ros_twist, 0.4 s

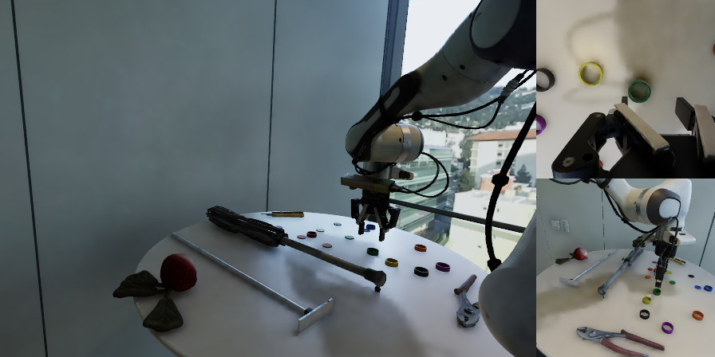R 428 -307 53, 0 2 -100, 100 1 0, 62. Camera 18 470 347, 74 -66 -16, -66 -75 4

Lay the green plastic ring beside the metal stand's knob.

twist: {linear: {x: 0.003, y: 0.000, z: -0.003}, angular: {x: 0.01, y: -0.01, z: -0.01}}
gripper: {position: 0.062}
